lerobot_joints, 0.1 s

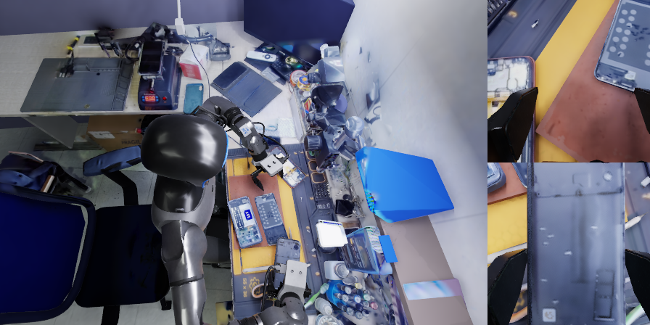R joints -48 -85 47 -1 38 14 63, 255 -201 80, 8 50 -87, 98 -17 -1, 71. L joints -19 67 -14 -44 -61 58 -1, 227 87 54, 42 -56 -72, -81 -59 -2, 77. Camera 135 -167 800, -1 40 -92, 100 2 0
{"right_j1.pos": -48.2, "right_j2.pos": -84.6, "right_j3.pos": 47.0, "right_j4.pos": -1.0, "right_j5.pos": 38.2, "right_j6.pos": 13.7, "right_j7.pos": 63.2, "right_grip.pos": 87, "left_j1.pos": -19.3, "left_j2.pos": 67.3, "left_j3.pos": -14.4, "left_j4.pos": -43.9, "left_j5.pos": -61.4, "left_j6.pos": 58.3, "left_j7.pos": -1.4, "left_grip.pos": 95}

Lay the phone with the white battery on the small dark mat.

{"right_j1.pos": -48.2, "right_j2.pos": -84.6, "right_j3.pos": 47.0, "right_j4.pos": -1.0, "right_j5.pos": 38.2, "right_j6.pos": 13.7, "right_j7.pos": 63.2, "right_grip.pos": 37, "left_j1.pos": -5.7, "left_j2.pos": 73.3, "left_j3.pos": -3.9, "left_j4.pos": -38.9, "left_j5.pos": -53.7, "left_j6.pos": 42.5, "left_j7.pos": -11.2, "left_grip.pos": 96}
